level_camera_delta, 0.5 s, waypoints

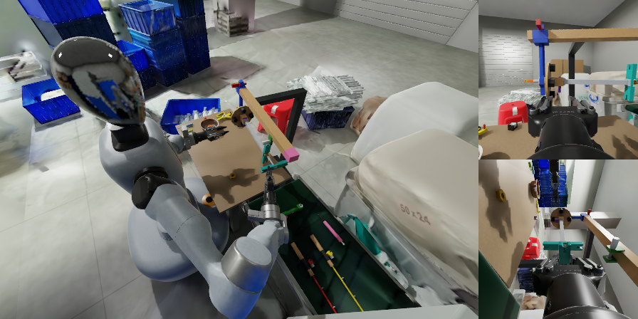R 135 700 535, 6 -3 100, 1 -100 -3, 28. L -78 719 844, 93 -2 37, 37 1 -93, 40. Camera 1304, 0 76 65, 100 0 0

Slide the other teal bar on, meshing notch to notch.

R485499533500499500472 L500500500500500500501
